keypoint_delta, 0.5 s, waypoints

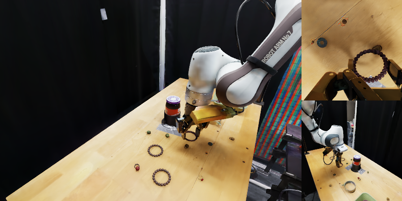R 159 438 477, -2 100 2, -97 -2 -26, 59. Camera 484, 0 50 87, 100 1 0

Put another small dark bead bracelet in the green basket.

R658462640467499486545502505
